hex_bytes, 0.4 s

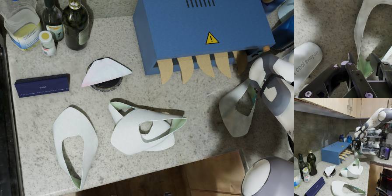R 635 845 312, 18 98 -1, -98 18 7, 33. Camera 953, 21 94 28, 98 -22 0

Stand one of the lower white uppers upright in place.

8067FD7FF800800800A29
